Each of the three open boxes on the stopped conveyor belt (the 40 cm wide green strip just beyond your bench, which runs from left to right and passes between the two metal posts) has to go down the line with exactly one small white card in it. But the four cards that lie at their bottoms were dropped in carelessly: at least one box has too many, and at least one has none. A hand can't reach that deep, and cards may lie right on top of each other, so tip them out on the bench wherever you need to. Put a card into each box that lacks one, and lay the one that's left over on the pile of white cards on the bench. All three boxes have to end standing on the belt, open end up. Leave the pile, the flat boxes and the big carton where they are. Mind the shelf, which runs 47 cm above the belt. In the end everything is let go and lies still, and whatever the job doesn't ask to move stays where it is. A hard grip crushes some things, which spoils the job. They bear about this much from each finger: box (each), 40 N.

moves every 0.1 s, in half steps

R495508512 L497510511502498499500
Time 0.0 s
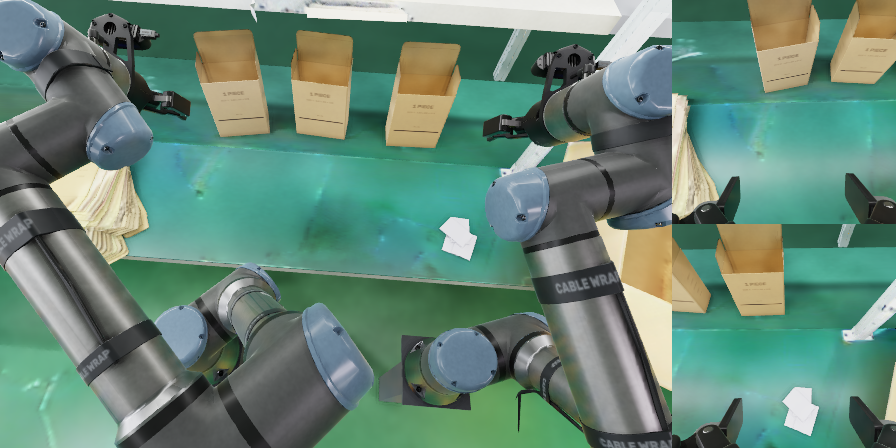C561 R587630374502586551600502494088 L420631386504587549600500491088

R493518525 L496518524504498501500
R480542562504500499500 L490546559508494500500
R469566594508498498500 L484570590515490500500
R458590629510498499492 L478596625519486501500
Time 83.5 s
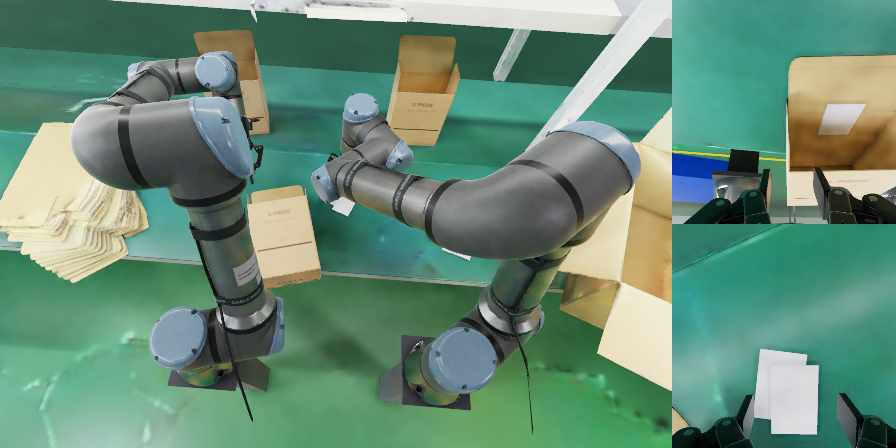C561 R516722405498600501590502456071 L442708397513571431598500519040

R500534500 L500518485
R500560500502502501500 L505542467
R504582499 L508562450
R502576499502502501496 L514578432500500500492
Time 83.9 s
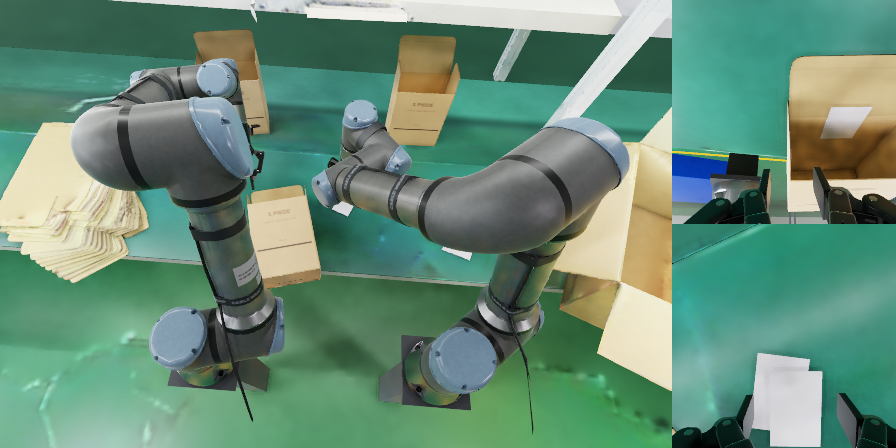C561 R516728405498600501590503456071 L443712394513571430598500519040

R502562499 L516586416500500500492
R502540499 L516578418500500500479
R502524499 L514568425500500500479
R502512499 L511548443500500500479
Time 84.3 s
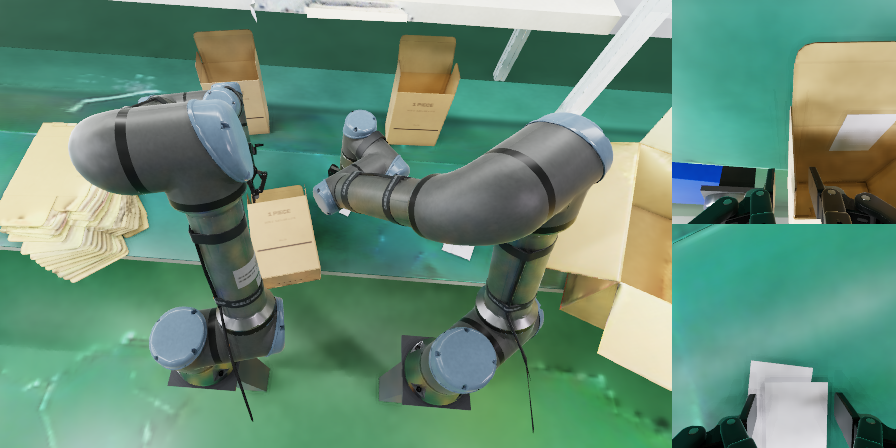C561 R516734405498600502590503456067 L444722384513570430598500519029

R502506499 L509534458500500500483
L505520476502500499490
L504510486
L502506493
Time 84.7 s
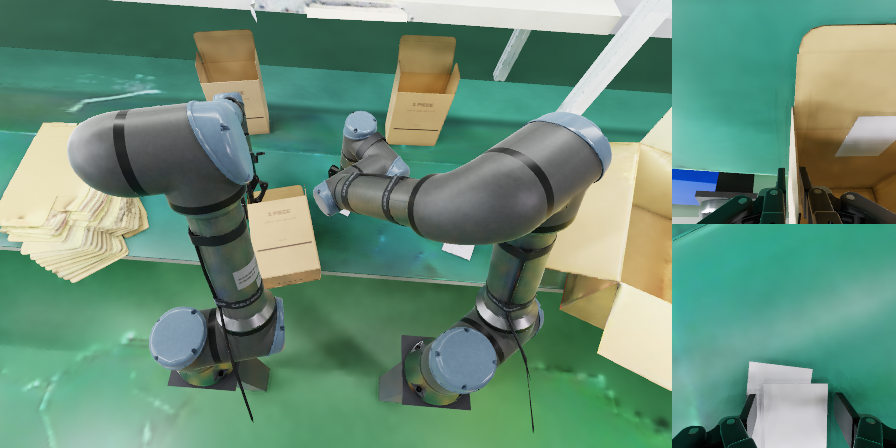C561 R516735405498600502590503456067 L445725381513571430598500519015

L501502498
hold
hold
hold
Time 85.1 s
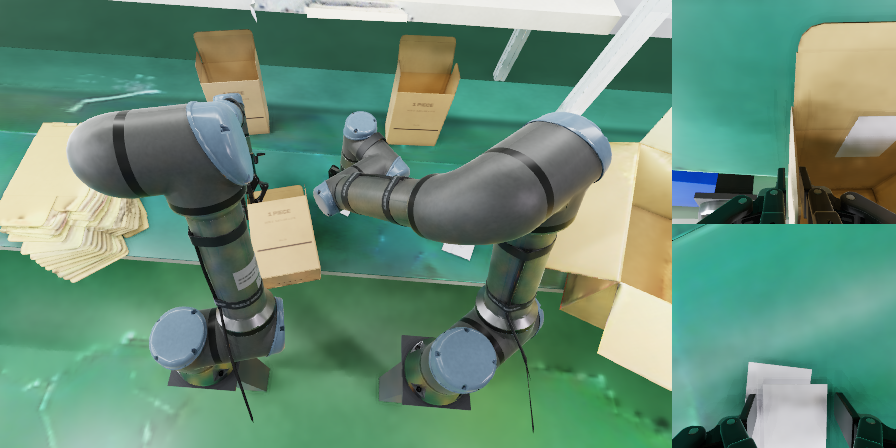C561 R516735405498600502589503455067 L445725380513571431598500519015

hold
R498500501500500500478 L500498500498500501485
R498500501500500500478 L500498500498500501485
R498500501500500500478 L500496500498500501485
